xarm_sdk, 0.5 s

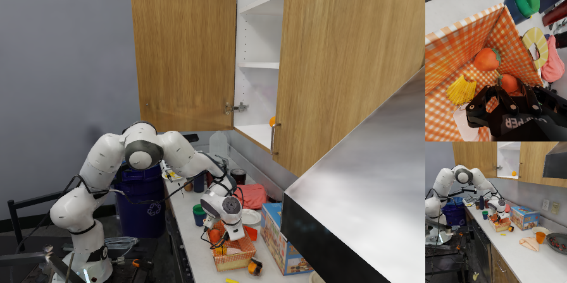R 566 236 44, 5 61 -79, 46 69 56, 47. Camera 487 -865 841, -1 96 -29, 100 1 0
arm.set_servo_cartesian([565.8, 235.7, 44.4, 144.4, -14.5, 156.3])
arm.set_gripper_position(458)

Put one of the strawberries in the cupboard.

arm.set_servo_cartesian([563.1, 187.4, 145.1, 148.2, -10.3, 156.2])
arm.set_gripper_position(71)
